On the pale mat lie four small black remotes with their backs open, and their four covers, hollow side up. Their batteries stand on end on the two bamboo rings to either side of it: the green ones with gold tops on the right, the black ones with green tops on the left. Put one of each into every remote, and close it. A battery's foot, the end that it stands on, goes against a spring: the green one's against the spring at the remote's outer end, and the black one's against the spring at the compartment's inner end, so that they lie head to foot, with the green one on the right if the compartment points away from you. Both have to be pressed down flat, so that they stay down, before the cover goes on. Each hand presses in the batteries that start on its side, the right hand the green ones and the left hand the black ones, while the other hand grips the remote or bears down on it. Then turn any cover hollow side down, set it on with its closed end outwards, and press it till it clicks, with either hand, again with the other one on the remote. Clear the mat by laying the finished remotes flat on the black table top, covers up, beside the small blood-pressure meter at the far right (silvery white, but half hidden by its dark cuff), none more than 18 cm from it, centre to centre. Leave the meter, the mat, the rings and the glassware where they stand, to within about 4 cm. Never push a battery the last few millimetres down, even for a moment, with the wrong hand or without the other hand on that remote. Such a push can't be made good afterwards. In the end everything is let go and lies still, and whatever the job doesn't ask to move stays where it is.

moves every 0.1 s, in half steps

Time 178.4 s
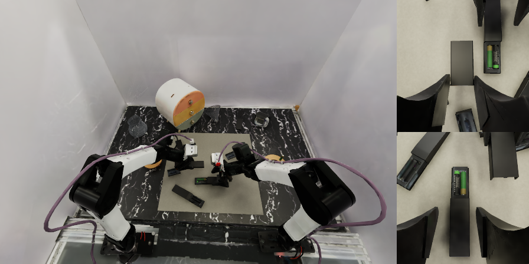C552 R509693331412548500500500600056 L490687347583556504501506400034

R494502501 L498518477487502502490
R496498501 L500516480490502500490
R498496502 L500514480490502500490
R498496500 L500514482490502500490
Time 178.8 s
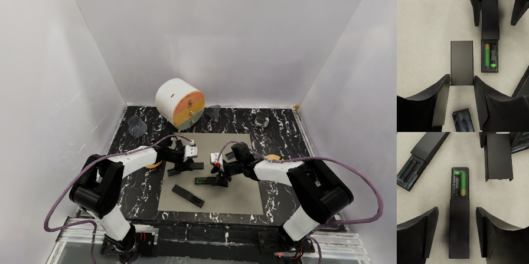C552 R509693331412548500500500600056 L490688346582557503501504400034

L500508488492502500490
L502504492494502499490
L501504494
L503502496
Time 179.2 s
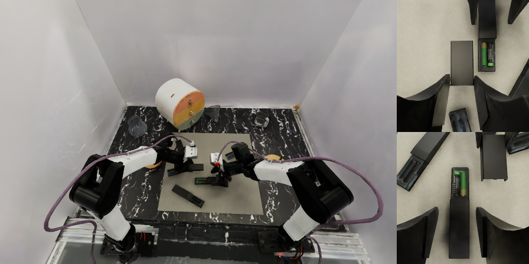C552 R509693331412548500500500600056 L489688345582557502501502400034

hold
hold
hold
hold
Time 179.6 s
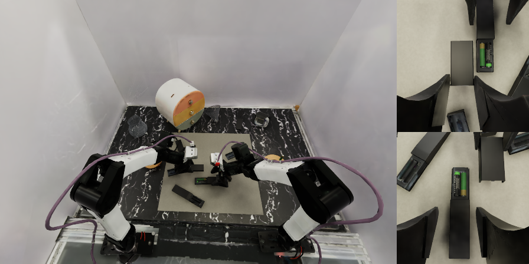C552 R508693331412548500500501600056 L490689344582557500500501400034

hold
L502498502
L501498504
L501498504
hold
R500506500 L500498498
R500510500 L501500494
R500522500 L503504482
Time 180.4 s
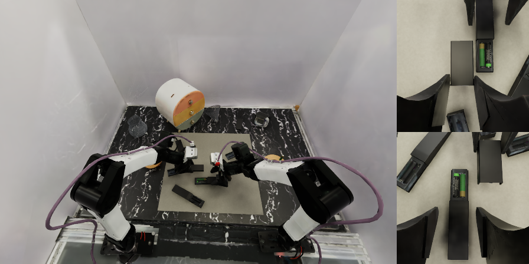C552 R508693332412547500500499600056 L490689344582557500500500400034

R500532498 L504510470501500496490
R503542495 L503514462
R504544493 L505506462504498493490
R506540489 L510494469508498491490
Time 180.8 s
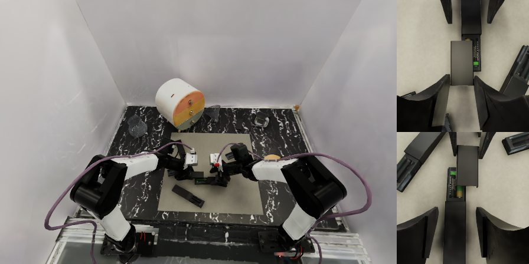C552 R507696333412547500500499600056 L490694337582558497498496400034

R506536489 L511488476510498490490
R507530487 L511486486510498492490
R507524487 L510490492510496492490
R507524487 L511494496509496494490
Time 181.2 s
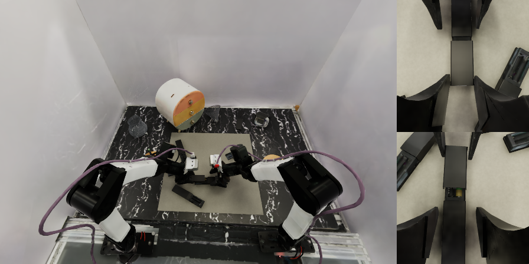C552 R507698333411546501500498600056 L491695333583556497498498400034

R509522487494502499500 L509492498507496493490
R509522485495502497500 L509494504507496495490
R509522484493502496500 L509496508509496496490
R509520485495500497500 L509498506507496497490
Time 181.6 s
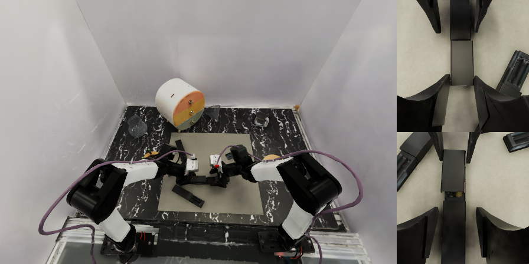C552 R507698333411546501500498600056 L492696332584554498498499400034

R509518485495500497500 L507504504504496499490
R509518487495500497500 L505510503
R506512491496500497462 L503512505
R503506496498500498462 L501514504
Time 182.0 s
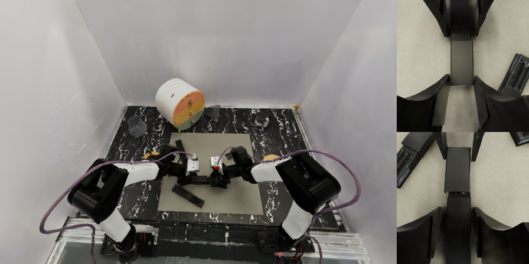C552 R508700331412547500500500600039 L493696332585553498498500400034

R502502500500500500473 L499512504
R502500500500500500486 L497510504
R500500500500500500486 L497508504
R500500500500500500486 L496508501
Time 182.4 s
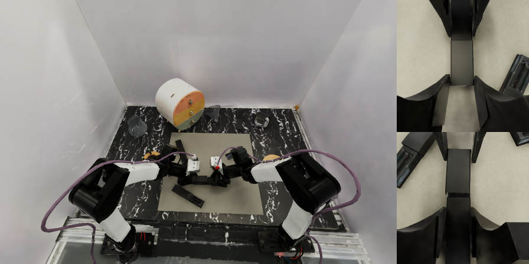C552 R508700331412547500500500600033 L494696332585553499498500400034

L496508501
L497504504
L499502506
L499500506
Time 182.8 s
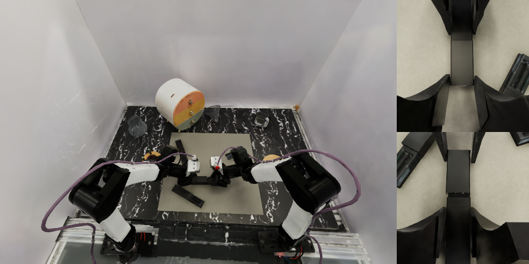C552 R508700331412547500500500600033 L493697333584554500500501400034

hold
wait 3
L500502498
L500504498
L500506498
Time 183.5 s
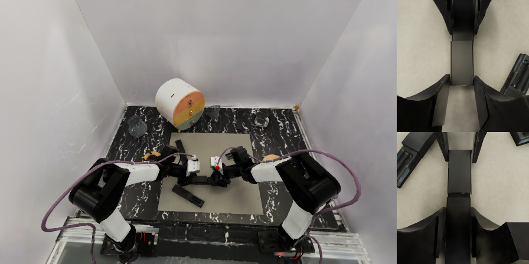C552 R508700331412547500500500600033 L493697333584554501500501400034

L500510498
L500514498
L501516496
L503512496
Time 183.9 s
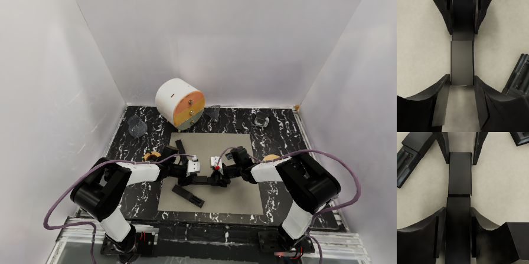C552 R508700331412547500500500600033 L494698333585553501500502400034

L503512496
L502510498
L502510498
L500508500
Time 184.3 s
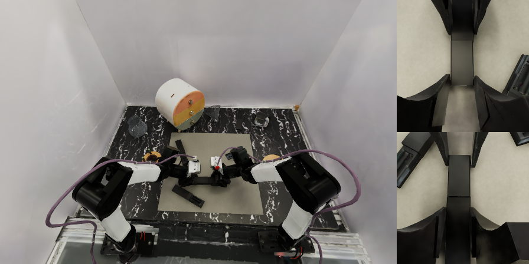C552 R508700331412547500500500600033 L494699333585553500500501400034

L500506500
L500506500
L500504500
L500504500
L500504500
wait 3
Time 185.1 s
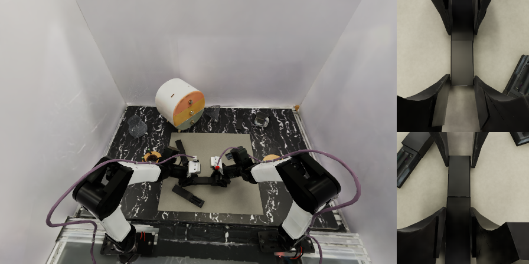C552 R508700331412547500500500600033 L494699333585553500500501400034

hold
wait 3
L498502498500500500516
L498502498500500500516
L498502498500500500514
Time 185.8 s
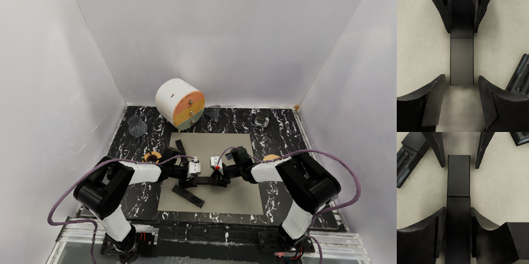C552 R508700331412547500500500600033 L494701333584554501500501400048

L500494500
L502490502
L502490502
L502490500
L505474507505502497500
L506456513507500497500
L504440513508500500500
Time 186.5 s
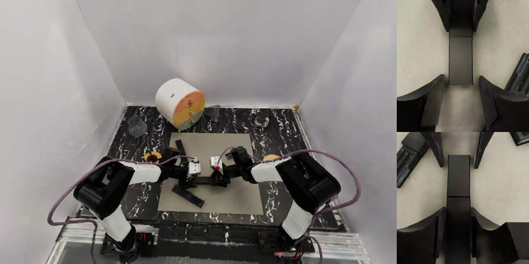C552 R508700331412547500500500600033 L494700332584555501500501400049

L502426513507500504500
L497426514505494507500
L494436511500488510500
L486464499491476515500
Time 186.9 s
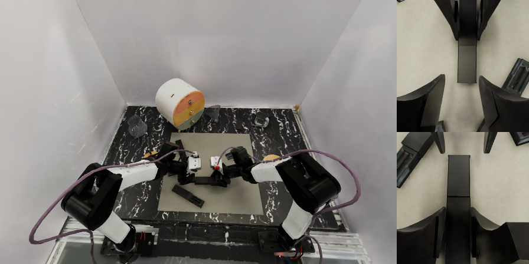C552 R508700331412547500500500600033 L494691334583555504502504400049

L481484492484464517500
L482490497482454519460
L480494498482446519460
L476498499480442518464
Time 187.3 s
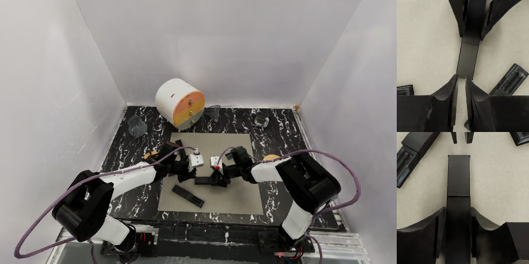C552 R508700331412547500500500600033 L493688334577562516521499402005

L474500499480440518492
L478498506478440516500
L486496509476440516500
L492500511470444517500
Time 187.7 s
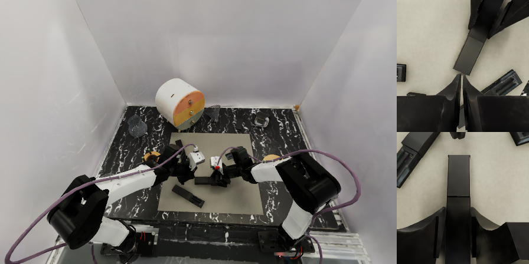C552 R508700331412547500500500600033 L490689333566570527545492411000

L497498514468446516500
L502496519467446514500
L502504513462448515500
L499508506460448515500
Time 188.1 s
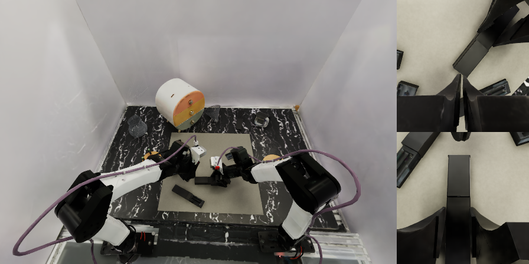C552 R508700331412547500500500600033 L491689335556578530565482426000

L501504504460450515500
L504504503462450515500
L504506501462450515500
L508514500466448518500
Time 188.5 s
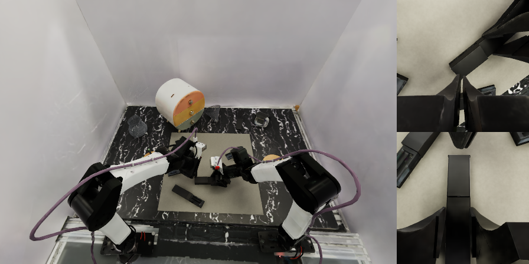C552 R508700331412547500500500600033 L493690336547584527578475443000

L511522498468448518500
L511526498474454517500
L508528500478458516500
L498532500485470513500
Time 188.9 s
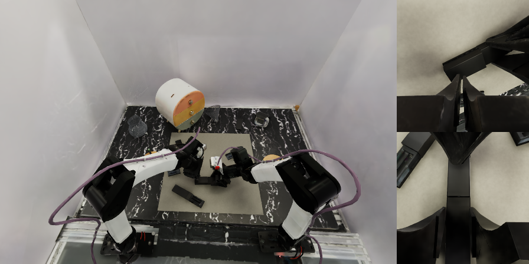C552 R508700331412547500500500600034 L495695334536591522589473464000

L492534498491480513500
L492536500496488509500
L494538501499494506500
L493548503499496506500
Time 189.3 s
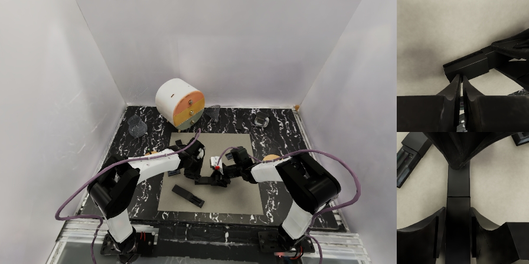C552 R508700331412547500500500600034 L495698334533592521592474472000

L494556501501496506500
L493554503501496506500
L494552501498498508500
L499532506501498504500
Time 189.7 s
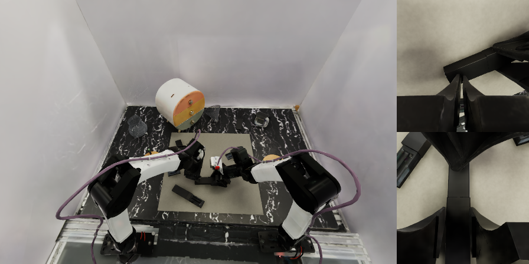C552 R508700331412547500500500600034 L495699334533592521592473472000

L502514513504498503500
L504488511
L504466511
L518458510505498497500
L531452508504498491500
L534472503502498490500
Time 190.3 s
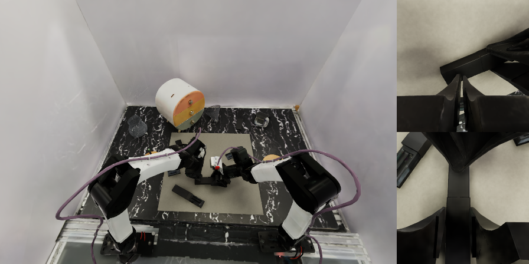C552 R508700331412547500500500600034 L497697335534591522592472472000

L533488500500498490500
L526504501500498492500
L520518502499498494500
L514532503
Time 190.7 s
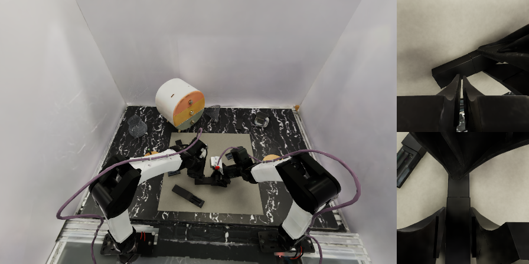C552 R508700331412547500500500600034 L500697335537590522591469473000

L508544500
L505548497
L504548499
L504550499
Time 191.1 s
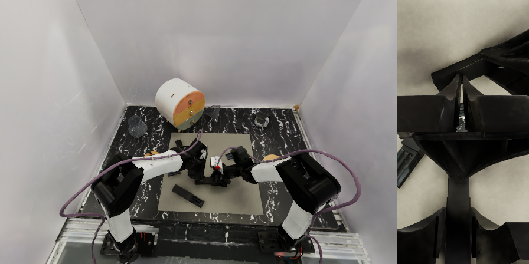C552 R508700331412547500500500600034 L500699335537590522591469473000

L504552499
L509532504502500498500
L513514509505500497500
L511490508
L506466509
L492450509504500503500
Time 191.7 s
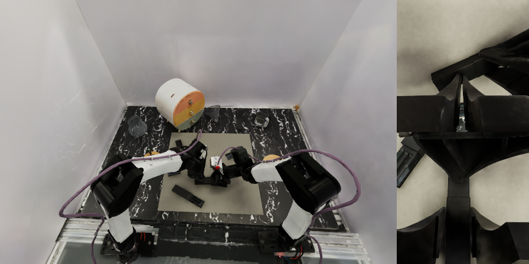C552 R508700331412547500500500600034 L500699335538590522591468474000

L476436509505500507500
L467434510504498509500
L463438511506500509500
L463450511506500509500
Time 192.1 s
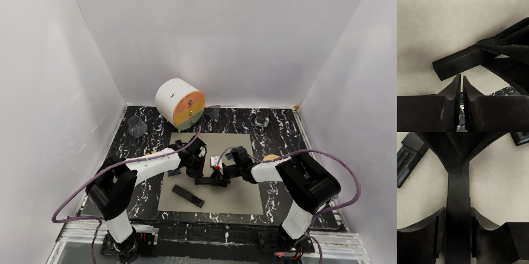C552 R508700331412547500500500600034 L498693334536591521591469474000

L463462511506500511500
L471468511506500509500
L478474510506500509500
L482478511507502507500
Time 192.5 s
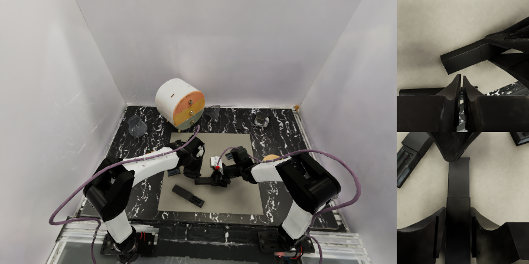C552 R508700331412547500500500600034 L495693333532593519593473474000

L482480511505500507500
L482484511505502507500
L484482511505500505500
L485482513505500505500
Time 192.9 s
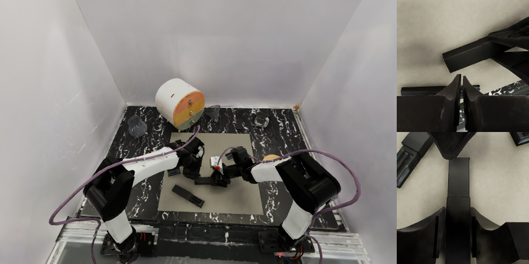C552 R508700331412547500500500600034 L494693332531593519593474474000

L487482514505500503500
L487482514507500504500
L487482514507500504500
L487480514507500504500
L489480512505500503500
L494482509
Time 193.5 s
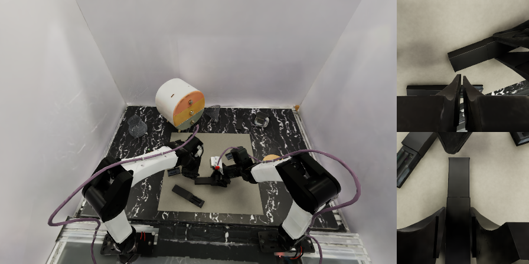C552 R508700331412547500500500600034 L492692333529594520594476474000

L500486508
L502494502
hold
hold
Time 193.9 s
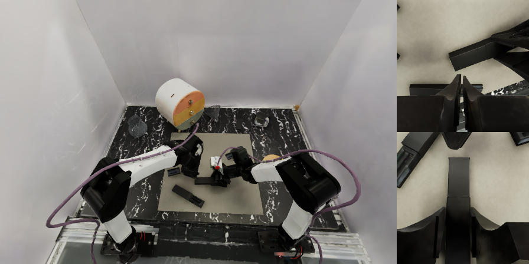C552 R508700331412547500500500600034 L492691334529593521594477473000

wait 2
R500484500
R500468500
R500470500 L494494499
R500470502 L488490500
R496474507 L469476500
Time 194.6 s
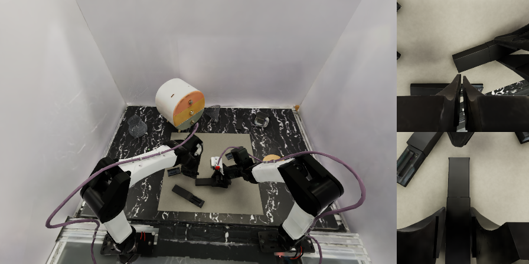C552 R509700330412548499500503600034 L492691334529593521594477474000

R496474511 L453464499
R493474513505500503490 L444458497
R493474513505500503490 L443460491
R493474515507500504490 L458476486496504501500
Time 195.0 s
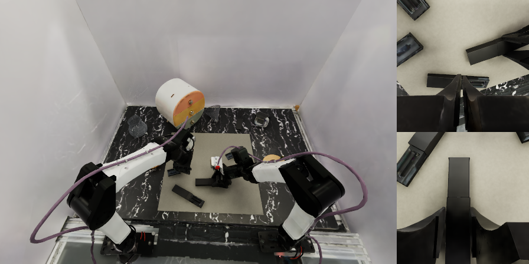C552 R509699329413548498500504600034 L484683336529592525594477475000

R493478515507500504490 L471492480494506501500
R501480515 L487504481492506500500
R508484512502504500490 L493508482492506500500
R526474522500508500490 L497510485492504500500
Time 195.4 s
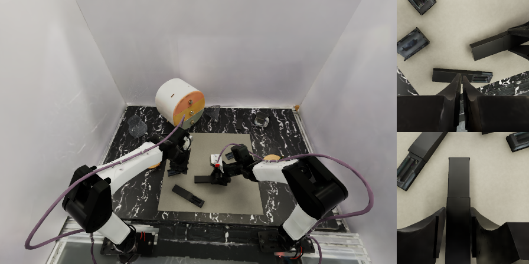C552 R508696331412547500500501600034 L481681335529593524594478474000

R539460532500512500490 L498510487494502499500
R556452548500516500490 L500510488494500499500
R563450553500518500490 L503510486494498499500
R564454545498516500490 L503510484494496499500
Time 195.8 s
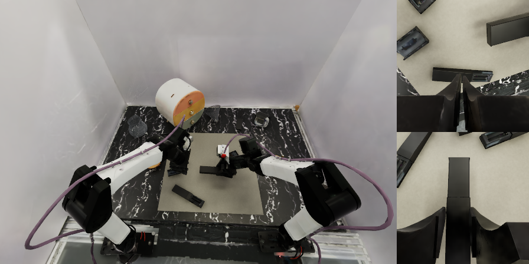C552 R516687340412547510511499599034 L481681335529593524594478474000

R564460539496516499490 L502512482492490500500
R562462537494514499490 L500514482491484502500
R564460539496514501490 L496516479489478502500
R546472525496510501490 L496516481491480502500
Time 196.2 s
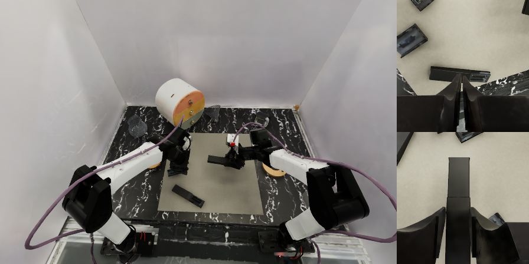C552 R524681347414548518520499598034 L481681335529593524595476478000

R548474526496510501490 L494518476489474504500
R549474528496510501490 L495518475489470506500
R561466541498514502490 L496518471488464508500
R550476534498512502490 L495518475491470506500
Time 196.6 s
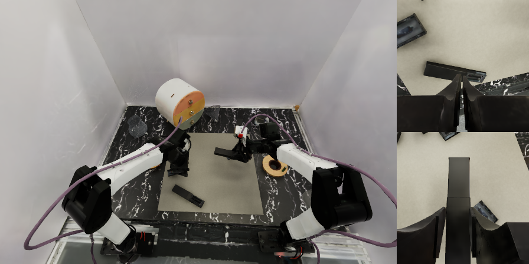C552 R533674355416548527530499596034 L482682333526594523597476491000

R550486534498512502490 L493518474491468506540
R550496534495510503490 L491520474490466508540
R564496547495514503490 L491520472490462508540
R553502541495512503490 L493520476492470509518
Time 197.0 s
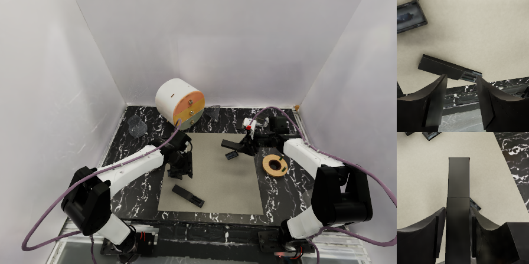C552 R542670362419547534538498593034 L482683330522595523597477505046

R553512539493512503490 L491520476490468508514
R551520539493510503490 L491520476490466508507
R565518552493514503490 L489522473490462510500
R557518544496512501490 L489520473490468510500
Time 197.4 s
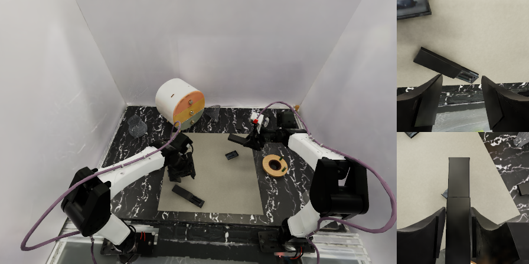C552 R550670369422547540545499589034 L482684329517596522596478519056

R557518544496512501490 L489520473490466510500
R555516543495512503490 L487520475490464510500
R566518556495516503490 L487522473490462510500
R558520546495514503490 L487520475492468511500
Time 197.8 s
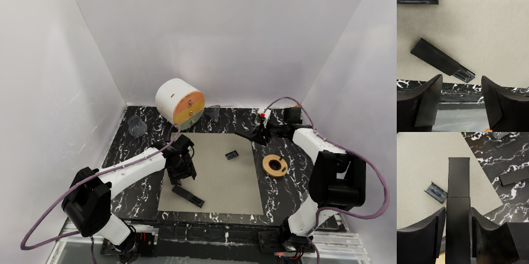C552 R559669376425547546552498585034 L482685327513597521592480533056

R559520544495514503490 L487522473492468511500
R558518546495514503490 L487520473492466511500
R568518558495518503490 L485522471490462510500
R560520547493516503490 L485520475492468511500
